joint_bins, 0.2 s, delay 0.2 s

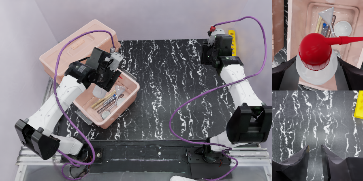R joints 0 86 74 -25 0 1, 428 -302 226, 81 1 -59, 0 -100 -1, 23. L joints -30 77 82 -60 -8 9, 283 177 238, 55 -15 -82, -53 -82 -21, 57. Camera -176 11 941, 50 3 -86, 1 -100 -3

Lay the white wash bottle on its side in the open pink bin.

128 128 128 128 128 128 64 136 135 121 132 131 136 140
